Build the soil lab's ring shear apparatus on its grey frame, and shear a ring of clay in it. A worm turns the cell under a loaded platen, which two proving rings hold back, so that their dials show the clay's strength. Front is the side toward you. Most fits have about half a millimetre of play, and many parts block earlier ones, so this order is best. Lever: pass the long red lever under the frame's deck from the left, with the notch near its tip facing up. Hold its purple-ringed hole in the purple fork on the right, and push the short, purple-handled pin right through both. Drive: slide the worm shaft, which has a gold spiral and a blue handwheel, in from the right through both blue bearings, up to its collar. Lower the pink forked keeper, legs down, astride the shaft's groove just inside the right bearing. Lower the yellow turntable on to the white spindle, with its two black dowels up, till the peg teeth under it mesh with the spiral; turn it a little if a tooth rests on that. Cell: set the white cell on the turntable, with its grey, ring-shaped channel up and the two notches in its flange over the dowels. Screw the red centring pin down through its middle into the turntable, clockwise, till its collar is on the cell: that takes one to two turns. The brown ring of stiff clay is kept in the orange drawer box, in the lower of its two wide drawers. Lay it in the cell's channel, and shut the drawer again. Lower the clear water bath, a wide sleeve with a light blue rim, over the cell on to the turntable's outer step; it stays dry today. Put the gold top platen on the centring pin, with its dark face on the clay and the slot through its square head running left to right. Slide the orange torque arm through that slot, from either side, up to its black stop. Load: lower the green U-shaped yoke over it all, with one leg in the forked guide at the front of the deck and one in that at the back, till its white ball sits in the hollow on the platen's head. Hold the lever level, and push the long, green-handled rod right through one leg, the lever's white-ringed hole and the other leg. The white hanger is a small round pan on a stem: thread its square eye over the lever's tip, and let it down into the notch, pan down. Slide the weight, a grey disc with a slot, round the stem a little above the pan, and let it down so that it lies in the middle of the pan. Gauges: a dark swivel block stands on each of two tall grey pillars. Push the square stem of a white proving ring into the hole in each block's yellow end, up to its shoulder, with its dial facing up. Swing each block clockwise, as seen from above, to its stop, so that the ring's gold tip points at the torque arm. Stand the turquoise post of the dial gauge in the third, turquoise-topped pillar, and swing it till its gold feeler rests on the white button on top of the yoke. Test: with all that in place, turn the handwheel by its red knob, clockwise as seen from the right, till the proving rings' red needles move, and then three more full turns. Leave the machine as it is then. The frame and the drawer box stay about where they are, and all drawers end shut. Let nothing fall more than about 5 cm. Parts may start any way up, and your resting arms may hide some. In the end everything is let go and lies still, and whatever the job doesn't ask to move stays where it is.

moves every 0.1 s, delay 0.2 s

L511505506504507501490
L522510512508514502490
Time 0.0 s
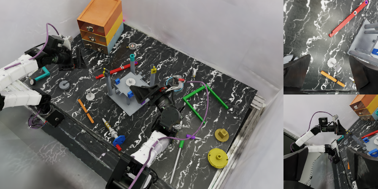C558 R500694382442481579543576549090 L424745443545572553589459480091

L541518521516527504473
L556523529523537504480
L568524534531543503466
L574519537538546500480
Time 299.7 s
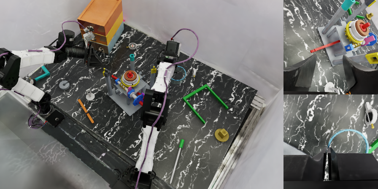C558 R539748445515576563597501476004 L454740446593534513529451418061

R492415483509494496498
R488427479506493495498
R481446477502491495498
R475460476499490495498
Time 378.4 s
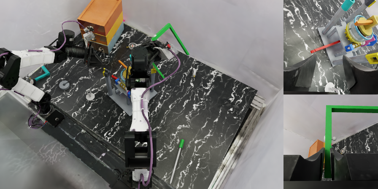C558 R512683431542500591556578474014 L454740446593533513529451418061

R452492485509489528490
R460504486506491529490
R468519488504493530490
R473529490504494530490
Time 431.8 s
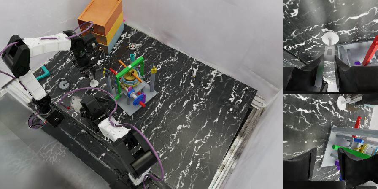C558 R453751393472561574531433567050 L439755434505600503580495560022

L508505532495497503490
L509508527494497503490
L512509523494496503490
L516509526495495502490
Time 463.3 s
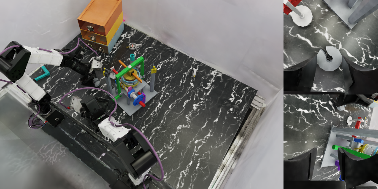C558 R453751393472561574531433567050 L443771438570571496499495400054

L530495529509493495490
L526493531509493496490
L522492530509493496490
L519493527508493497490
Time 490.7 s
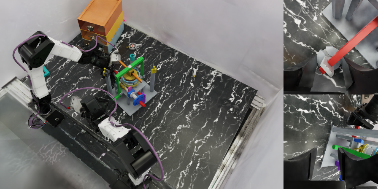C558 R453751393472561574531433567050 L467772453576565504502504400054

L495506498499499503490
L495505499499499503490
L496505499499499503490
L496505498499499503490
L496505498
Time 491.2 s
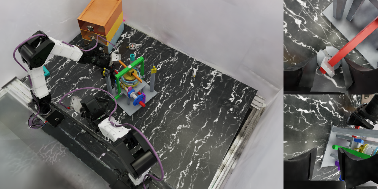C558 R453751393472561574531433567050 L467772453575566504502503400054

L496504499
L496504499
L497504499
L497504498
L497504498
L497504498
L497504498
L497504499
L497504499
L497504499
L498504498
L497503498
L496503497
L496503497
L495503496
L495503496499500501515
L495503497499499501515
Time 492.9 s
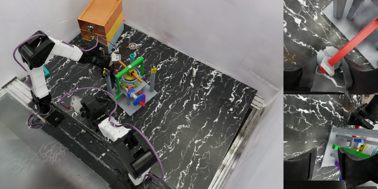C558 R453751393472561574531433567050 L467772453575566504503503400054

L495503496499500501514
L500498497
L505491500501501496500
L507490502502501495500
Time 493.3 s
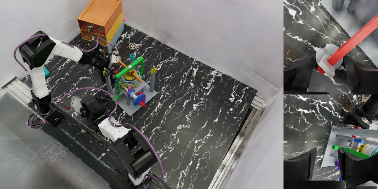C558 R453751393472561574531433567050 L464776452571570504504501400068

L507490502502501495500
L504480502502501495500
L500470501502501496500
L498464501501501496500
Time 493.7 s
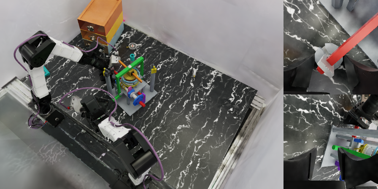C558 R453751393472561574531433567050 L464776451571570504504501400068

L496463500501501497500
L497474501
L498484502
L499490502
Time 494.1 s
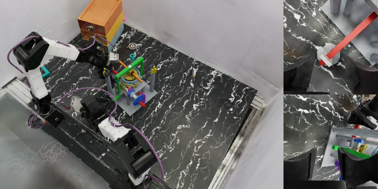C558 R453751393472561574531433567050 L464768451573568505504502400068

L500491503
L501490504
L502489504
L503491503
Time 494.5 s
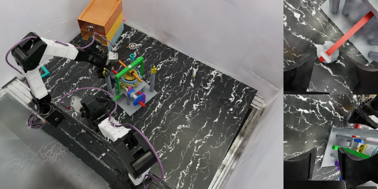C558 R453751393472561574531433567050 L463768450573569504504501400068

L502494501
L501498500
hold
hold
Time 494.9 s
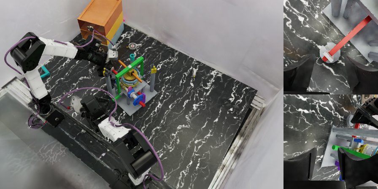C558 R453751393472561574531433567050 L463765451574567504503503400068

hold
R510494498501502501500 L498491500500498499500
R521487496502503503500 L496482501500497498500
R540477491503506506500 L495465500499494496500
R558468488503510509500 L494454500498492495500
R570465487503514512495 L499440496495491494500
R572469486501516514495 L502432492491490493500
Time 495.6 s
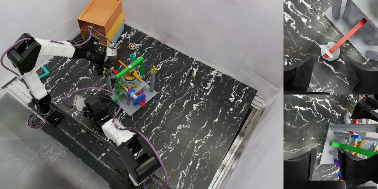C558 R459746392472558576536433565050 L462759451575565506505504400068

R569480489498517516494 L510430486486490493500
R564489493495518517500 L516432480482490493500
R558496504493519519495 L522439478476490493500
R554497514493520521500 L526445477472489492500
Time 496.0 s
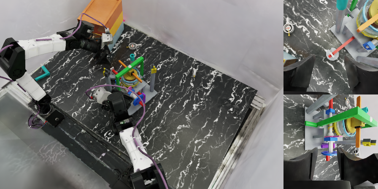C558 R483732391480548586557434550045 L465735452581557512513502401068

R553493530495521523495 L528457479470491493500
R553488543498522524500 L530469484469492494500
R553493550499521523500 L538484484469498496500
R553496554501520522500 L545494482470502497500
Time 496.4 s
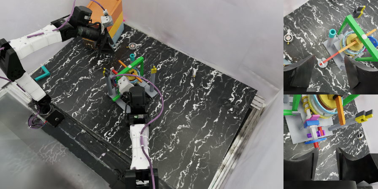C558 R503731396493551586577448537040 L472712448587548510519484403068

R553499556504518520500 L551499477474508498500
R554500558507517518500 L553500473477512498500
R556503558509516516500 L546502475482512499500
R557505557510515515500 L537505477485510500500
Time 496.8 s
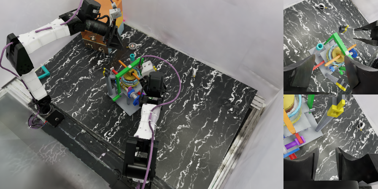C558 R522735411503554584592465520039 L484706445590543497515462409068

R559508556511514514500 L522509484489506502500
R560511554511513513500 L513509489492503502500
R561515551512512511500 L508509494494501502500
R561519548512511510500 L507510497495500502500
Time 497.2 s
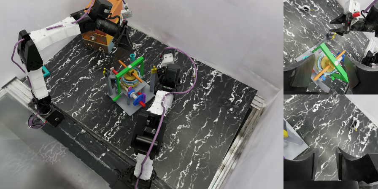C558 R540742426510552585597477503039 L494705439590540483505452412068

R560522544513510509500 L507510497496500502500
R559524542513509509500 L507511498496500502500
R553522536513508508500 L507510498497500502500
R548519531513506506500 L506508499
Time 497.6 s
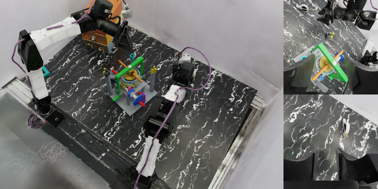C558 R558753439515549586599487490039 L494705439590540482505450413068

R536511524512504504500 L504504500
R529504520511503503500
R518495515509502502500 L500497502
R511489512508501501500 L500497502
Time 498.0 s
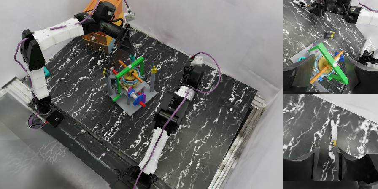C558 R572764446519544588598494482039 L495708438589542480506447415068

R507488508506500500500 L500497501
R506489507505500500500 L500498501
R506490506505500500500 L500498501
R506491505505500500500
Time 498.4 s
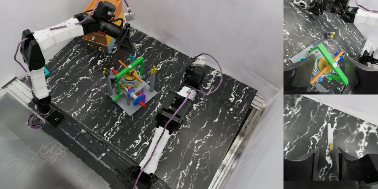C558 R574765448519542589598496481039 L496707438589541481506448415068

R506493504504500500500
R505497502
R502500501
hold
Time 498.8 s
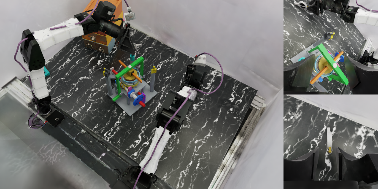C558 R575762449519538591598496481039 L496707438589541481506448415068

R498502500
R498502500
R498502500
R498502500
R498502500
R498502500
hold
R499502499
R500510504499498501504
R501519509499495503500
R502526513499495503505
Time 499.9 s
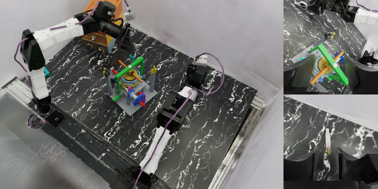C558 R576762449519537591598497481039 L496707438589541481506448415068

R502528514499495503500
R502523511499497502500
R503516510
R503509509
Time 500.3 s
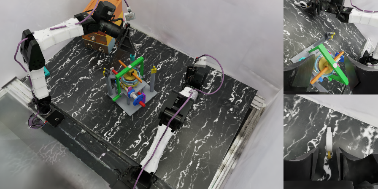C558 R576771453514539591599499485044 L496707438589541481506448415068

R502506508
R501502505
R499502502
R499502500
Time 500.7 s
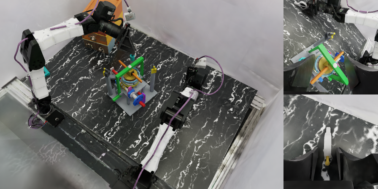C558 R577774456513538591599500486044 L496707438589541481506448415068

R498502501
R498502501
R499502500
R500502500499500500460
R500502500499500500460
R499502500499500500468
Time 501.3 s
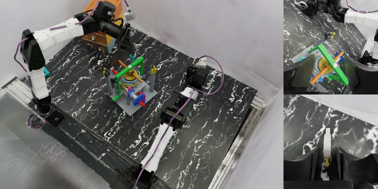C558 R577774456513538591599500486039 L496707438589541481506448415068

R500502499499500500490
R500502498499500500490
R500502498499500500490
R499493499
R499484499
R499478498
R500473498
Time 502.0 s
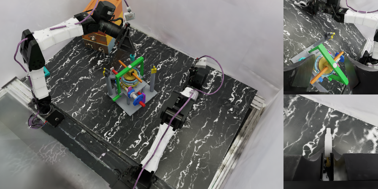C558 R577774456513538592599500486012 L496707438589541481506448415068

R500473498
R499473498
R499474499
R499474499
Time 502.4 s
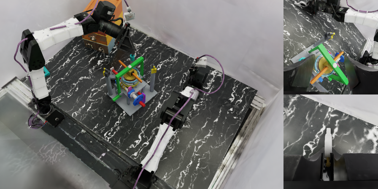C558 R577774456513540591599501486012 L496707438589541481506448415068

R500474500
R500474500
R500475500
R501476502504500498490
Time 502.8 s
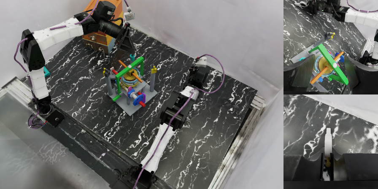C558 R577774455512541590599501486012 L496707438589541481506448415068

R502481503504500498490
R502490502503500498490
hold
R500504501
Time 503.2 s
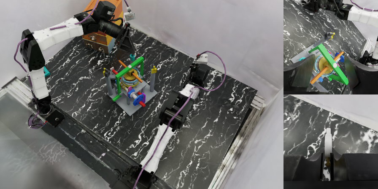C558 R577767456513540591599501486012 L496707438589541481506448415068

R501504501
R500504501
R500505500
R500507499
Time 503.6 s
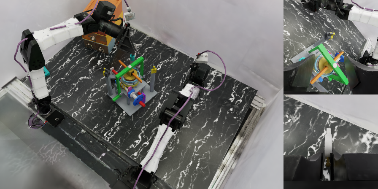C558 R577766456513539591599500486012 L496707438589541481506448415068

R500508499
R500508498
R499507499
R499507499
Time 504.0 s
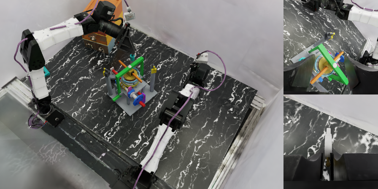C558 R577766456513538592599500486012 L496707438589541481506448415068

R499507499
R500506499
R494498492500497496490
R486489485500494492490
R473474471501489484490
R466445464506484476490
R460422460512480468490
R456415461516476463490
